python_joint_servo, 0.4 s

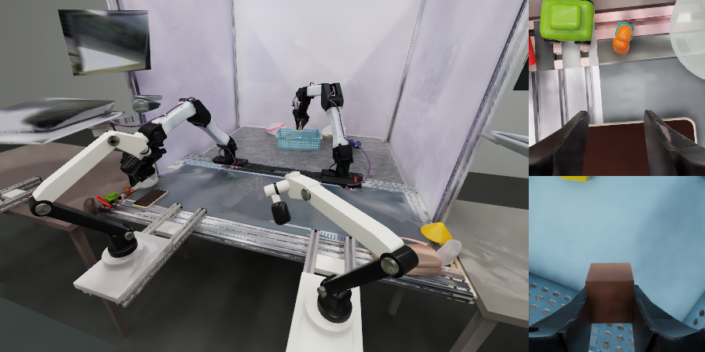R joints 34 124 114 -54 -1 3, 405 -17 119, 35 27 -90, 54 -84 -4, 28. L joints 169 136 119 -63 52 80, -461 513 87, 5 80 -60, 99 -9 -5, 40. Camera -1119 -234 550, 85 25 -46, 29 -96 0
right.servo_j([0.598, 2.167, 1.993, -0.939, -0.016, 0.049])
right.gripper.move(0.028)
left.servo_j([2.945, 2.369, 2.075, -1.091, 0.915, 1.395])
left.gripper.move(0.040)

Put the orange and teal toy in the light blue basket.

right.servo_j([0.615, 2.216, 2.026, -0.852, 0.004, 0.003])
right.gripper.move(0.000)
left.servo_j([2.931, 2.429, 2.108, -0.997, 1.051, 1.309])
